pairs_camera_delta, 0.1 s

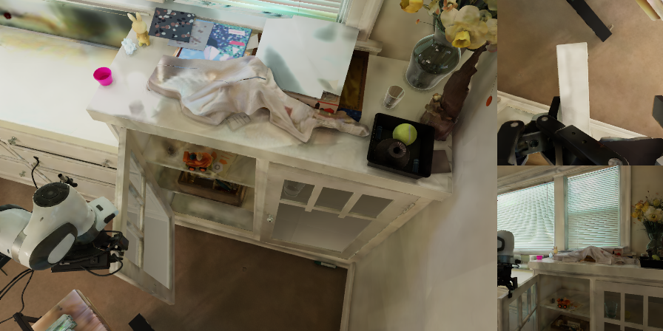R -413 258 996, 0 58 81, -100 6 -4, 88. Camera 887, 0 -45 -89

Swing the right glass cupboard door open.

position x=+1 y=-5 z=-1 rotation rx=+0.0 ry=+0.4 rz=-0.1
